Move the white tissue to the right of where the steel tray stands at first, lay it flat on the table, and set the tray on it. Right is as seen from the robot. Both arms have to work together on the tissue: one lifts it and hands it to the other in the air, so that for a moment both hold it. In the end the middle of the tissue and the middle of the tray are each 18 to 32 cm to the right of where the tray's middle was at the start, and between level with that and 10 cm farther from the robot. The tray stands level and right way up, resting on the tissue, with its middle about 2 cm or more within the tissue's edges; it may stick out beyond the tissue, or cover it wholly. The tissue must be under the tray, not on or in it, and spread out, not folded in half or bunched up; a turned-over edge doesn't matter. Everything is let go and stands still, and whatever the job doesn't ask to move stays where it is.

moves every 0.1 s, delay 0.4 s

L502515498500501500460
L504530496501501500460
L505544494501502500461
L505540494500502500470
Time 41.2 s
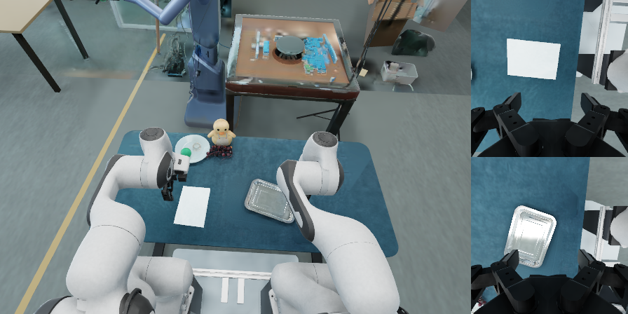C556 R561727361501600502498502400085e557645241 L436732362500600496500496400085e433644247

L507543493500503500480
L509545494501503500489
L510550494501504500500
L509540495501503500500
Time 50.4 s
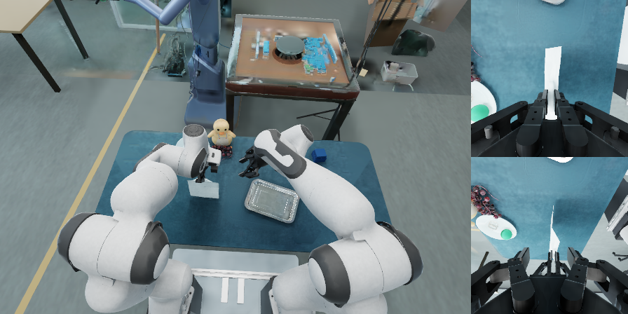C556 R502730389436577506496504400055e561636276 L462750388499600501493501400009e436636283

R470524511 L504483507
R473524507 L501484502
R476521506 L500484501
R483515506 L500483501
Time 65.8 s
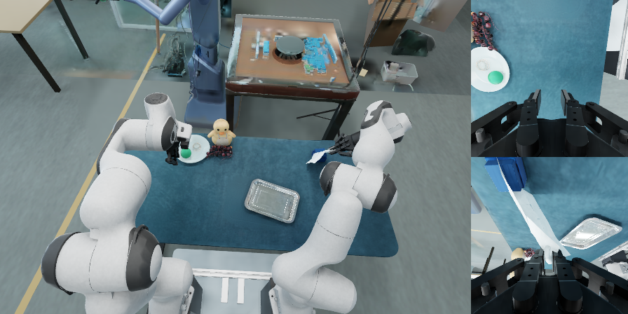C556 R616755428427569501504505400010e591675340 L436723393500600500495500400030e433636275

R497524453506499502490
R496523454508499502490
R495524453509500502490
R495525453510500502490
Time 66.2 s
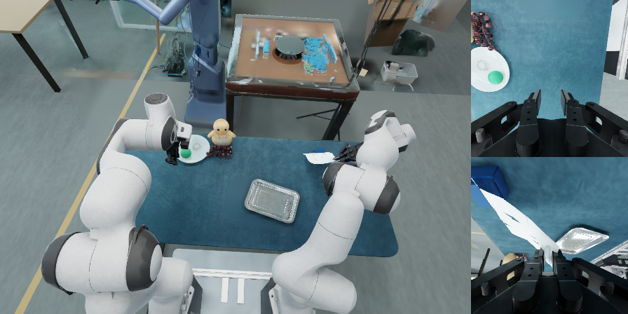C556 R621763418427568499506504400010e592674338 L436723393500600500495500400030e433636275

R495525454510500502490
R495526455511500502490
R495527457512500502490
R494525461512501502490
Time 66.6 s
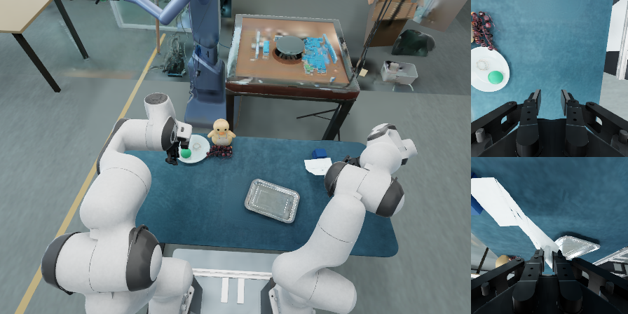C556 R622771406426568502506510401010e592669335 L436723393500600500495500400030e433636275

R494526463513501503490
R494525466514501503490
R495524470513502502490
R494516480511502502490
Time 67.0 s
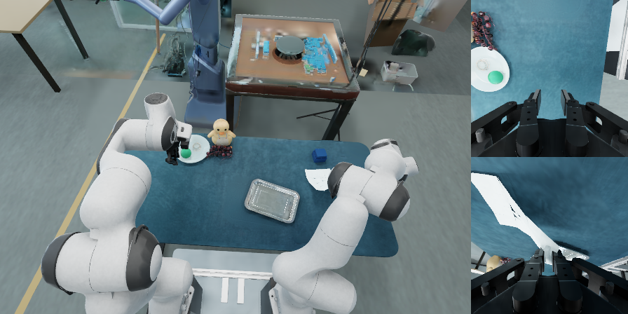C556 R622780393426567506508518402010e592666331 L436723393500600500495500400030e433636275

R494513484510502501490
R494511488509501501490
R494510489508501501490
R494509490508501501490
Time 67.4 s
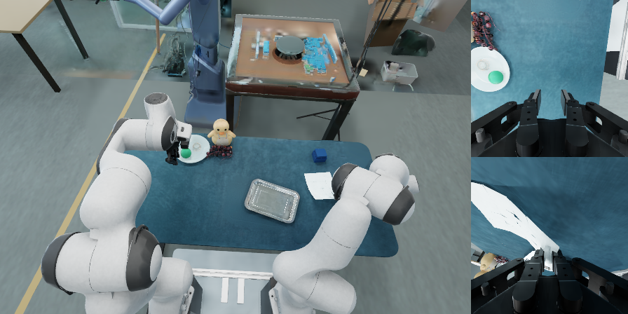C556 R623788383425565513507527404010e594665329 L436723393500600500495500400030e433636275

R495508492507502502490
R495508494507502502490
R496508495506502501490
R496509496506501501490
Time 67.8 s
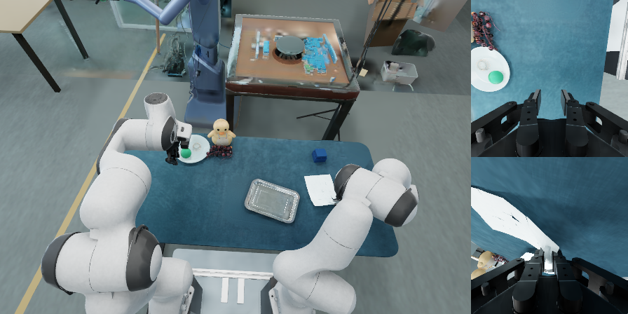C556 R622792378425564516508533406010e596665328 L436723393500600500495500400030e433636275

R495509496505501501490
R495508498505501501490
R495507500504502501490
R496506502504502501490
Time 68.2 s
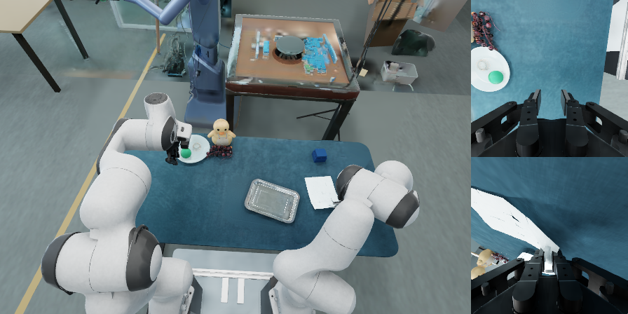C556 R622794375425563519507536407010e597665328 L436723393500600500495500400030e433636275

R496505503503502501490
R496504503503501501491
R496504503503501501491
R496504502
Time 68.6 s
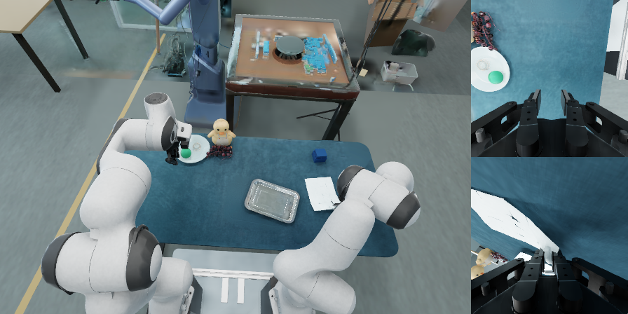C556 R622795373425563520507538408009e597665327 L436723393500600500495500400030e433636275

R498503500
R499502500
hold
hold
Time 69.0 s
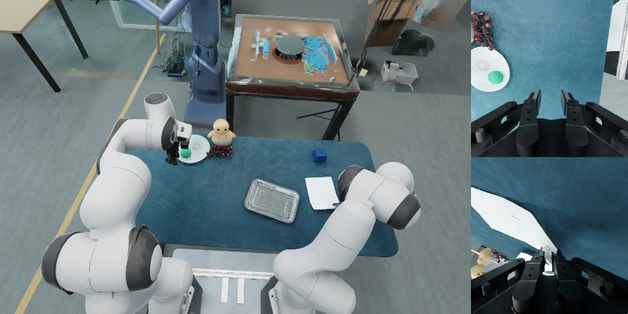C556 R622795374425562522506540408009e597666327 L436723393500600500495500400030e433636275

hold
hold
R501499500500500500538
R501499500500500500538
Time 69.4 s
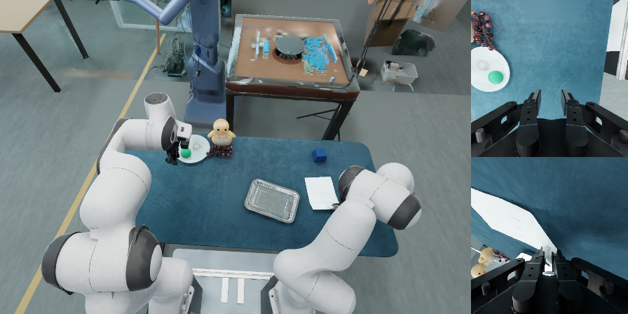C556 R621796374425562523506541409009e598666327 L436723393500600500495500400030e433636275

R501499500500500500537
R501498500500500500533
R513489493500500500524
R525479486500500500515
R521475486502494498507
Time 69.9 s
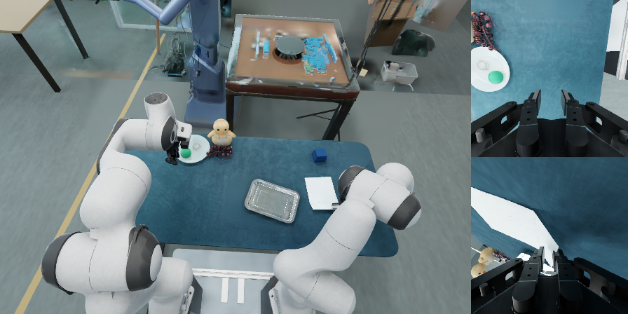C556 R621796374425562523506541409018e598666327 L436723393500600500495500400030e433636275

R512472487505487497500
R494476495507481496500
R481481502508477496500
R472486506508474495500
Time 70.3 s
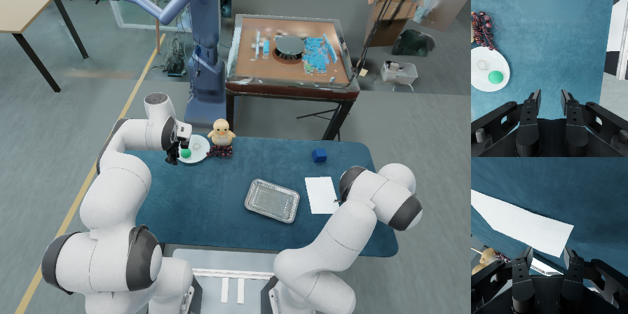C556 R624795373425562524506541409046e598665326 L436723393500600500495500400030e433636275

R467489508508473494500
R467490508508473493500
R469491507508474492500
R471491505509475492500
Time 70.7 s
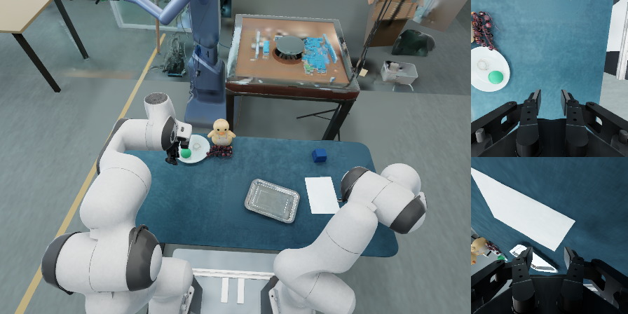C556 R625789372425564517521548415047e597663324 L436723393500600500495500400030e433636275

R471491503509475492500
R471491502509475492500
R471492502509475492500
R471492502509475492500
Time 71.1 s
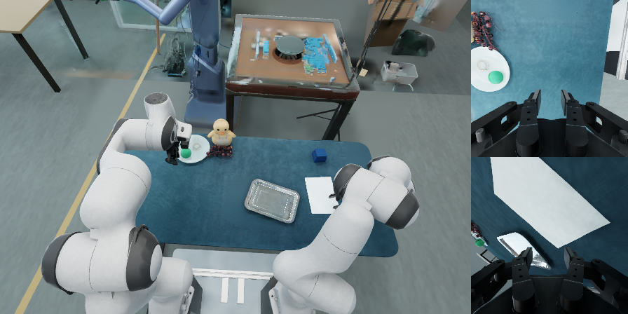C556 R616787377426568504545553428047e592661325 L436723393500600500495500400030e433636275

R471492502510475492500
R472493502510475492500
R472493502510475492500
R473494501509475492500
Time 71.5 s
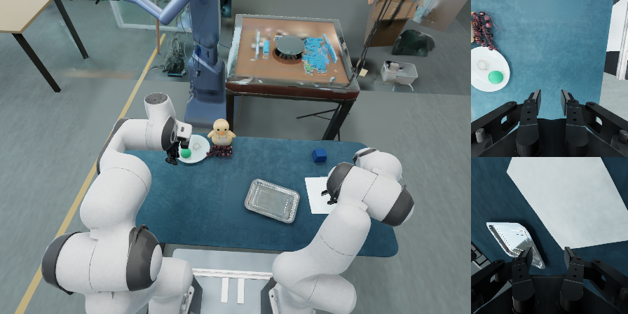C556 R608786381432573494564556447047e587658325 L436723393500600500495500400030e433636275

R474495501509474491500
R474496501510474491500
R475496501510475492500
R474497501510475492500
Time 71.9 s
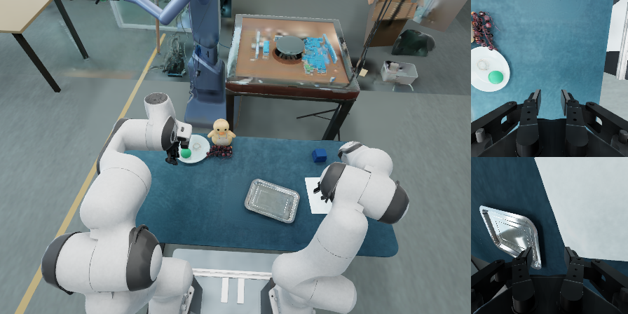C556 R600785385439578487578555471047e581655325 L436723393500600500495500400030e433636275

R475497501510475492500
R474498502510475492500
R473499503510475492500
R472500503510475492500
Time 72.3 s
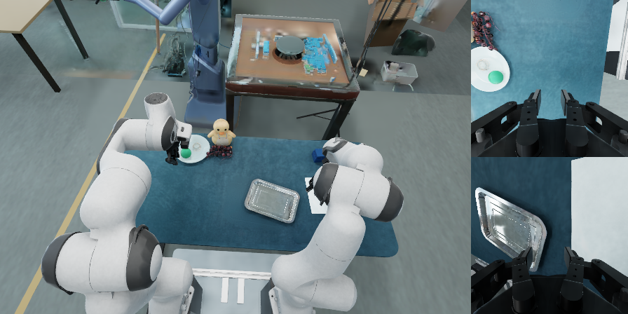C556 R592785389449584481586551497047e576652324 L436723393500600500495500400030e433636275

R473501503509475492500
R473502503509475491500
R474502504510474491500
R475503504510474492500
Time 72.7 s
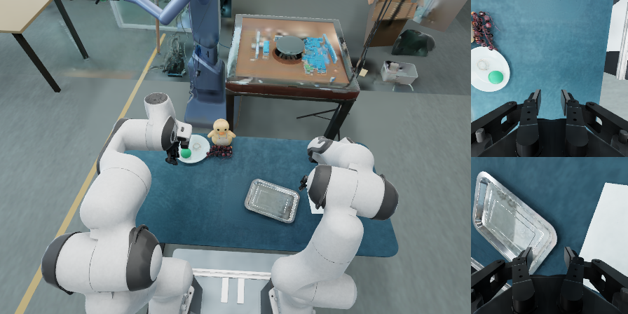C556 R584785392460590480587544523047e572650322 L436723393500600500495500400030e433636275

R475504503510475492500
R477505503510475492500
R477505503510475492500
R477505503510475492500
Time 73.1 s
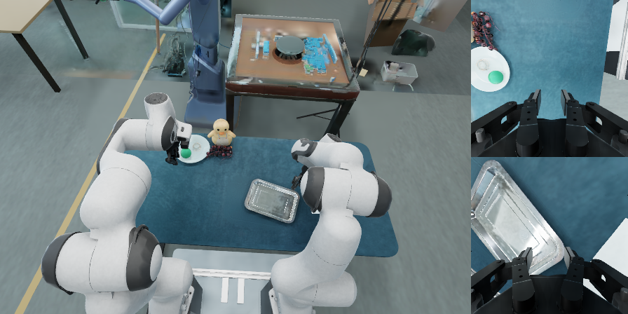C556 R575787396472594481581533548047e567649322 L436723393500600500495500400030e433636275

R476505504510475492500
R477504504509476493500
R480504503508479493500
R484503502507482494500
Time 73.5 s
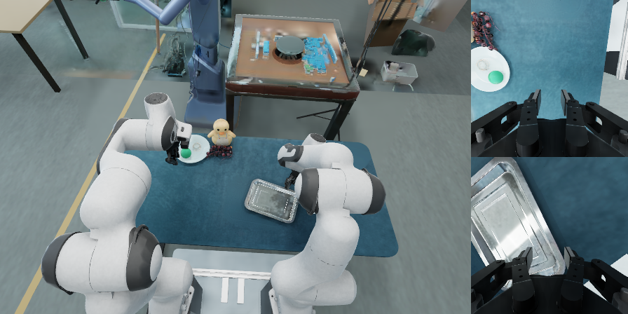C556 R567790400484598486569522569047e563649322 L436723393500600500495500400030e433636275

R491502499504487496500
R494502498503489496500
R496502499503490496500
R495502500503491496500
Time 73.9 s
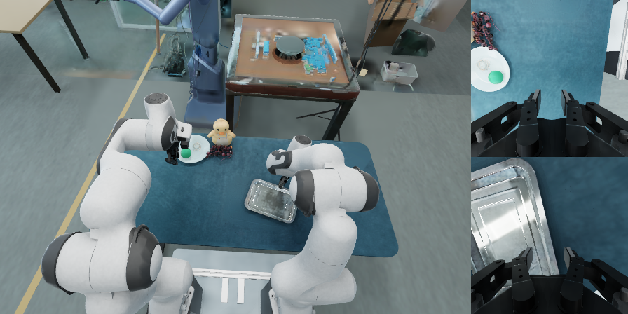C556 R560792403492599493553510584047e560649322 L436723393500600500495500400030e433636275

R493503500503491497500
R492503500503491497500
R492504500503490497500
R495504499502493497500
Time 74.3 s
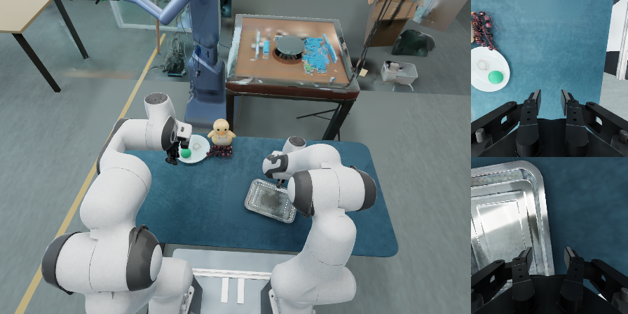C556 R557792404496600496544505590047e559649322 L436723393500600500495500400030e433636275

R497503498501495498500
R499503497500497498500
R501503498500498498500
R501503498
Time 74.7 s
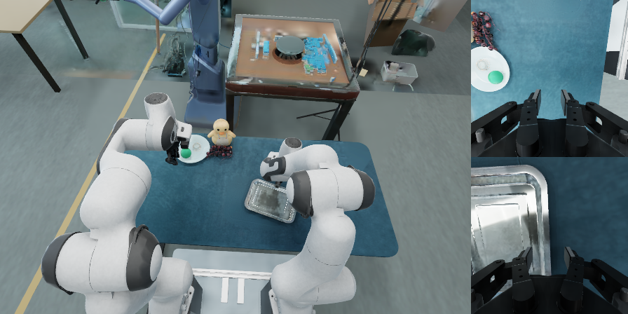C556 R555792405498600499537501593047e558649322 L436723393500600500495500400030e433636275

R501503497
R501503497
R501502498
hold
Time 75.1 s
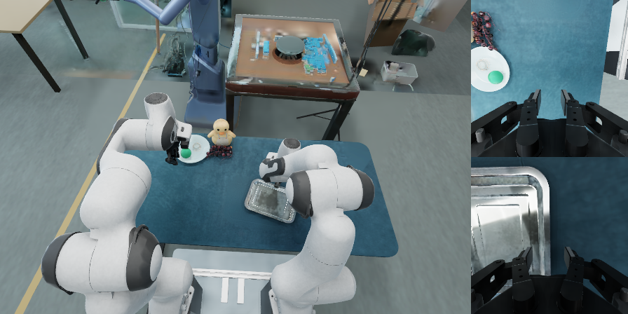C556 R554793405499600500535501594047e558649323 L436723393500600500495500400030e433636275

hold
hold
hold
hold
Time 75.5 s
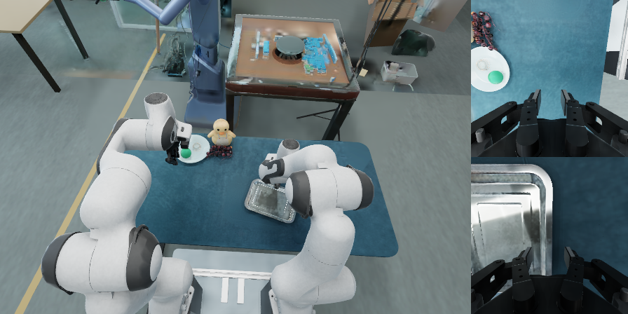C556 R554793405500600500533500594047e557649323 L436723393500600500495500400030e433636275

hold
hold
hold
hold
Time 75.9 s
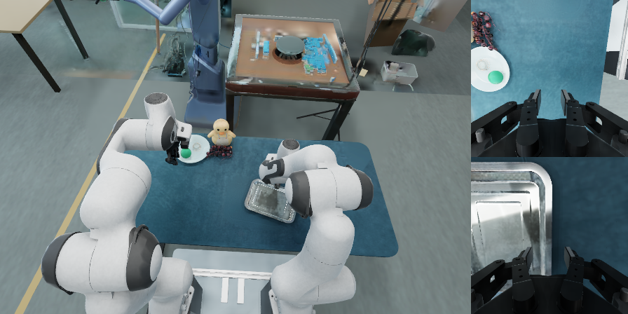C556 R554793405500600500534500594047e557649323 L436723393500600500495500400030e433636275

hold
R499506498
R498511497
R498515495
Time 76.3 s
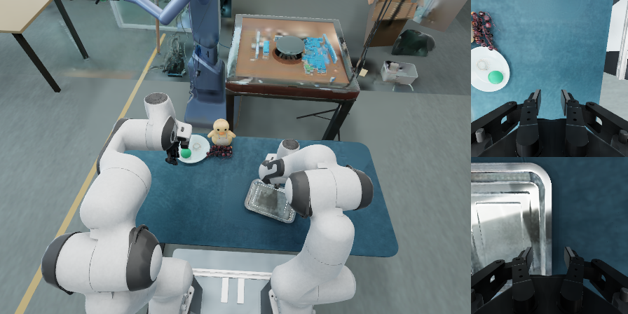C556 R554793405500600500534500594047e557649323 L436723393500600500495500400030e433636275

R498516494
R498512495
R499510497
R499509499
R499510500
R499511500
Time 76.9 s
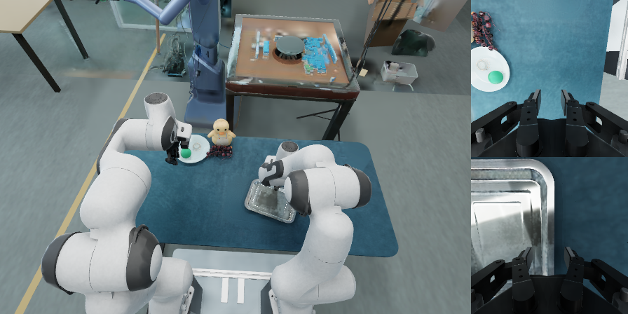C556 R554797404500600500534500594047e557650324 L436723393500600500495500400030e433636275

R499510500
R499507500
R499504501
R499502501
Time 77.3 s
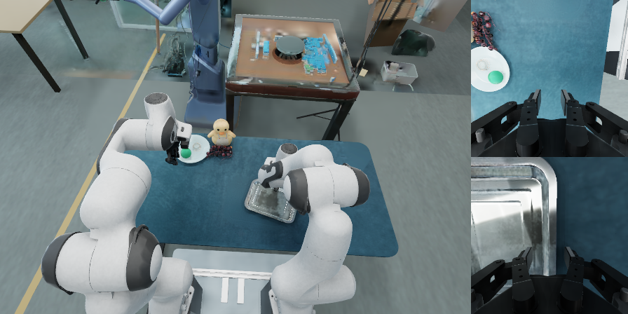C556 R554799403500600500534500594047e557652326 L436723393500600500495500400030e433636275

hold
hold
hold
hold
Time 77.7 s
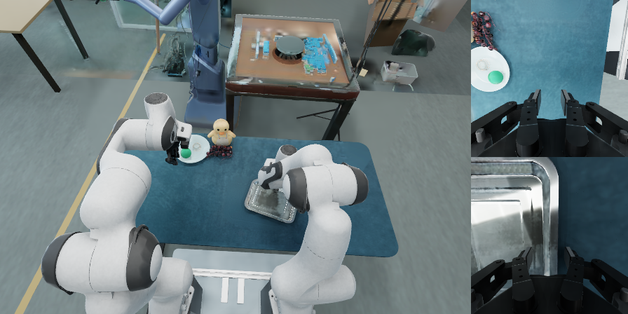C556 R554801403500600500534500594047e557652327 L436723393500600500495500400030e433636275

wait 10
R501499500500499500460
R501499500500499500460
R501499500500499500460
R501500500500500500466
R501500500500500500476
